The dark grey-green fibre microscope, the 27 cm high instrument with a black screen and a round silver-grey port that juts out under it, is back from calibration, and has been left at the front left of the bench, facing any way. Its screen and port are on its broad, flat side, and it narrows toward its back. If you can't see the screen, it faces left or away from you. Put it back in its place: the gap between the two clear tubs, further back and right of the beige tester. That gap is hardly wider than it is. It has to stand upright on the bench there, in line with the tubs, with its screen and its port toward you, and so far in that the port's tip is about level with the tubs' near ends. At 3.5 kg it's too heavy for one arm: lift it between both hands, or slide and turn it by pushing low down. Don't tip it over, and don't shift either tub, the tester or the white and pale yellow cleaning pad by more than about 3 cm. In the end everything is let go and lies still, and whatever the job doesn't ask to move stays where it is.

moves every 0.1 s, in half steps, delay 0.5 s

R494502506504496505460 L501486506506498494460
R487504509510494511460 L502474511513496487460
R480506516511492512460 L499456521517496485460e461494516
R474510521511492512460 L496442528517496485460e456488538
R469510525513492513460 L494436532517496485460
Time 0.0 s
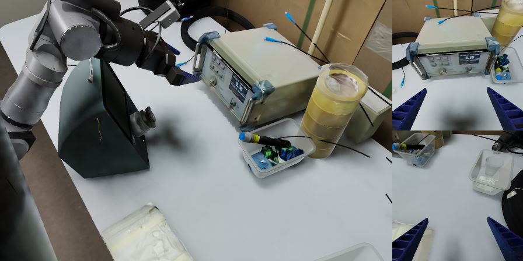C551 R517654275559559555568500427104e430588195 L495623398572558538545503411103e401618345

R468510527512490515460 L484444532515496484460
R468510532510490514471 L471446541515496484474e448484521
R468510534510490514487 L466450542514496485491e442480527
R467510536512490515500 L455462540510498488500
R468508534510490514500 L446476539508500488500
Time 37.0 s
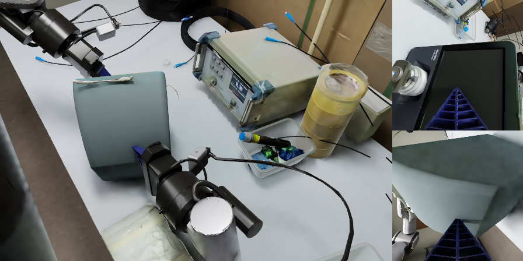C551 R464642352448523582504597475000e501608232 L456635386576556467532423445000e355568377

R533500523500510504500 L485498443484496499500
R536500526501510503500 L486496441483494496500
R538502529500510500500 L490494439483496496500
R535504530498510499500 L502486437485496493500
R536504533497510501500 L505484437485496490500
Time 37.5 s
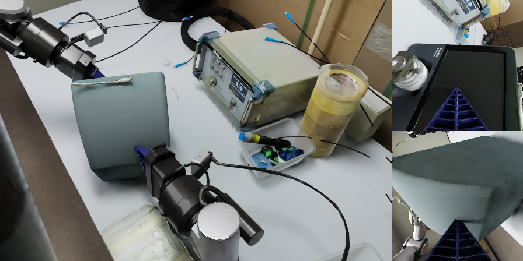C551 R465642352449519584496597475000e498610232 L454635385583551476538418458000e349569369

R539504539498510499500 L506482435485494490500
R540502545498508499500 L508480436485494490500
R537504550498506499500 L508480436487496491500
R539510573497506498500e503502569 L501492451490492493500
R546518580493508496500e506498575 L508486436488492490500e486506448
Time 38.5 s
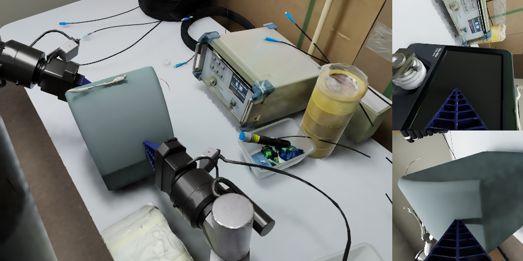C551 R469641355447519582490595472000e500609237 L448636383589545499544413480000e340570351

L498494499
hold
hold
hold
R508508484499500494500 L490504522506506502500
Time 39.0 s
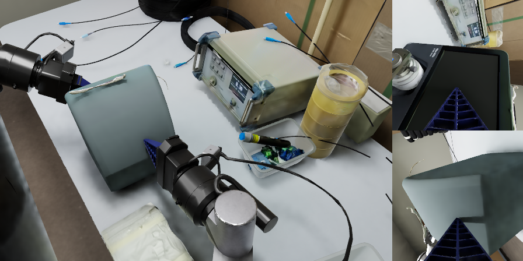C551 R470641356447519582490595471000e501609237 L448635383590543504543411483000e340571347

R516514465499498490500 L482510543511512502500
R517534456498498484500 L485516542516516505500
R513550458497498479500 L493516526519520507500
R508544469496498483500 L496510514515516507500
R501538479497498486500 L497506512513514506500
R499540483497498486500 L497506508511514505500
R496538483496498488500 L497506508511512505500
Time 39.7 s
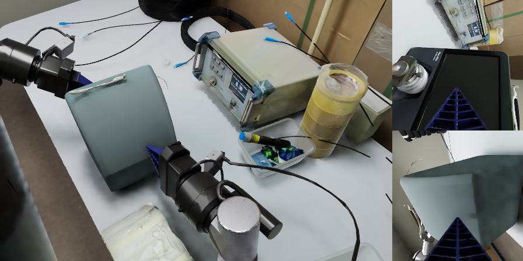C551 R472644351447523582496595470000e502608234 L446636387590544500543413476000e340571350

R499530487497498491500 L498506506508510505500
R499524490498498492500 L498504506507508504500
R502516494 L500502504
R497512498 L500508504503504502500
R496512500499500497500 L501512506
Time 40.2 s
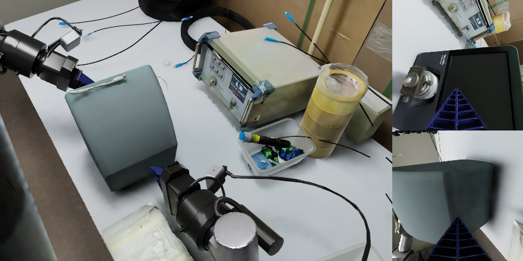C551 R474655345450533580510594468000e502608230 L445638389587549493543419460000e343571356

R493514503 L500512504503504502500
R495512504498500496500 L500512504503504502500
R493512503 L500512504503504502500
R493508503500498496500e492506505 L500512504503504502500
R496508502 L500510504
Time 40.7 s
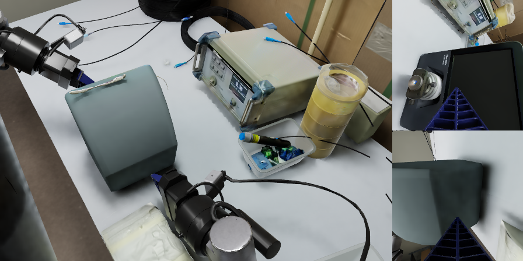C551 R473659343451536579515593467000e501608230 L445639390585552491543422454000e344571359

L501506503
hold
hold
hold
R492494512 L507506490
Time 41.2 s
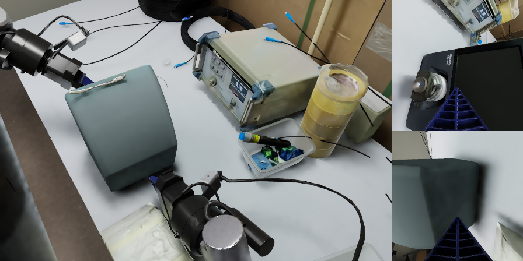C551 R472662344451539578519592466000e501608231 L445642391584554489542424451000e345572361

R487490525 L513510480
R484488528 L516508475
R487490525 L514508478500502500500
R489492517 L511506483
R492494512 L508502488
R495494508 L505500492
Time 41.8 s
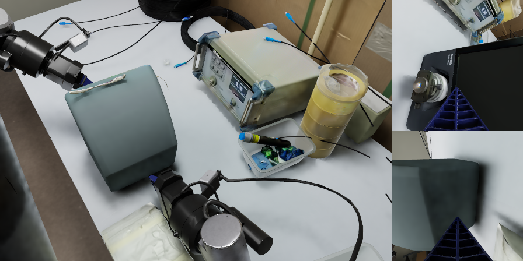C551 R472663345451539578518592466000e500609231 L445643391584554490543425450000e345572361

R495492508 L503498492
R491486511504498500500 L505496489498502499500
R489480514506498502500 L504496486
R487476516505500503500 L505494484497504498500
R487476516505500503500 L506494483497504498500
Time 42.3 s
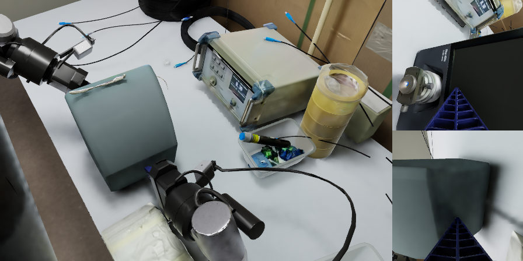C551 R469661350451539578518592466000e500609235 L448645386583554489542424450000e345573361

R485474519507500504500 L507494481497506498500
R484470521507500504500 L507492478495506497500
R481466521508500505500 L508492477495506497500
R479462525509498504500 L510490473495506497500
R479464525508498505500 L509490475495506497500
